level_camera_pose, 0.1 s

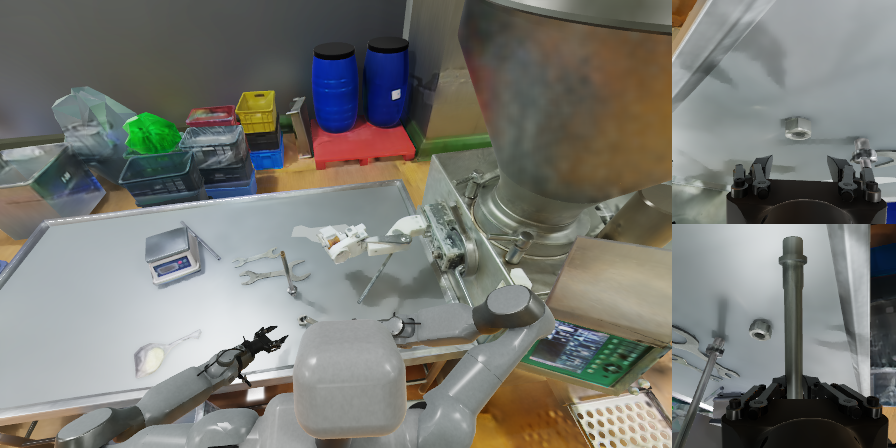R -46 1093 476, -76 59 28, -22 17 -96, 19. L -262 1160 510, 50 57 65, -79 0 61, 64. Camera 1266, -2 72 69, 100 3 0
R488773369424559528478517404019 L434790378550557565421500561064

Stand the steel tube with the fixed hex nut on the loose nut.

R476770377419540544459516410000
